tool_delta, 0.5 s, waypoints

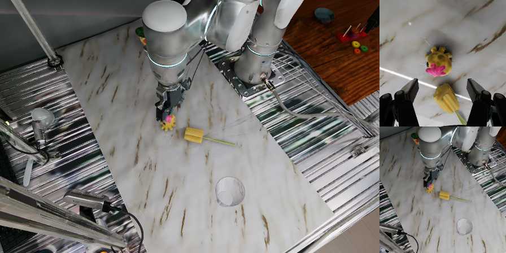R -46 800 466, 0 100 0, 63 0 78, 74. Camera 896, 2 89 46, 100 -3 0

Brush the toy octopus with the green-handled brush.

R332545525500500444466
